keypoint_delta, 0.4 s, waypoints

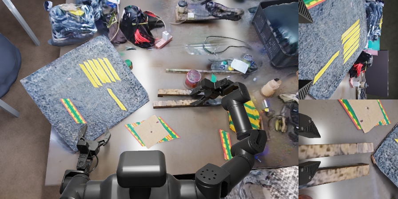R 259 1214 552, -58 81 0, 2 1 100, 51. L -282 1163 383, 9 28 96, 100 0 -10, 108. Camera 1301, 0 91 42, 100 0 0

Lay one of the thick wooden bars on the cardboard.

R501499513508503487496502496
